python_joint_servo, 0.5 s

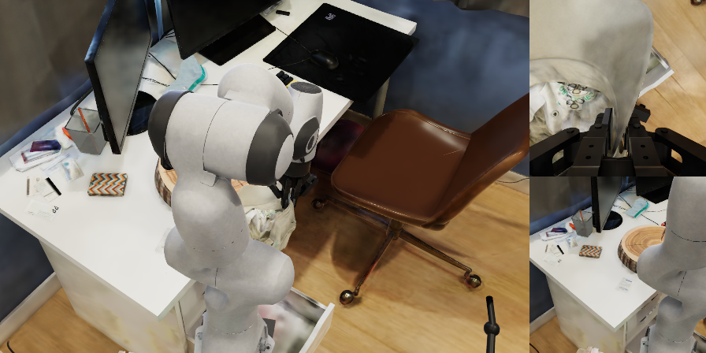R joints -13 -13 0 -158 0 133 -81, 323 -73 166, -20 5 -98, 37 -92 -13, 10. Camera -575 -172 1304, 64 11 -76, 18 -98 0
arm.servo_j([-0.224, -0.232, -0.005, -2.756, 0.006, 2.315, -1.406])
arm.gripper.move(0.010)

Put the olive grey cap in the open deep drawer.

arm.servo_j([-0.392, -0.226, -0.003, -2.761, 0.004, 2.295, -1.570])
arm.gripper.move(0.000)
